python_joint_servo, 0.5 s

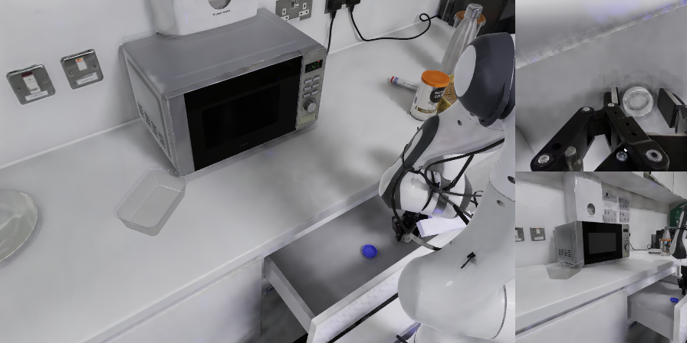R joints -43 17 0 -157 5 172 -28, 273 -265 -175, -1 1 -100, 34 94 0, 45. Camera -54 444 741, 59 -38 -71, -53 -85 0
arm.servo_j([-0.755, 0.297, 0.007, -2.733, 0.090, 3.010, -0.497])
arm.gripper.move(0.045)

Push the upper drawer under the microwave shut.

arm.servo_j([-0.745, 0.307, -0.004, -2.715, 0.086, 3.016, -0.491])
arm.gripper.move(0.047)
